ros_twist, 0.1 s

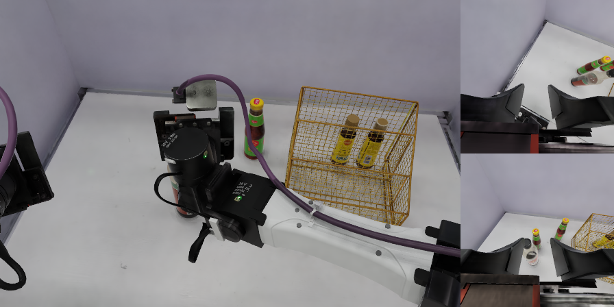R 334 106 312, 97 21 -8, 21 -98 -3, 59. L 183 358 321, 78 39 -48, 45 -89 0, 54. Camera -107 -1 777, 64 7 -77, 10 -100 0

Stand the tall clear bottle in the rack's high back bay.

right_twist: {linear: {x: -0.029, y: 0.063, z: -0.023}, angular: {x: 0.02, y: -0.10, z: 0.03}}
right_gripper: {position: 0.060}
left_twist: {linear: {x: 0.000, y: 0.000, z: 0.000}, angular: {x: 0.00, y: 0.00, z: 0.00}}
left_gripper: {position: 0.054}
